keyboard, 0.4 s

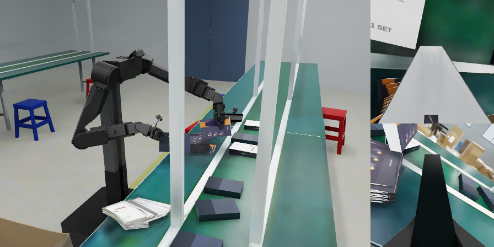R -98 700 1676, 93 32 -20, -4 -44 -90, 30. L 209 670 1767, 11 93 -36, -19 -33 -92, 35. Camera 832, 0 34 94, 100 0 0

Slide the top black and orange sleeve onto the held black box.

R> x30 L> a15 r1 s57 k3 q1 l2 x3
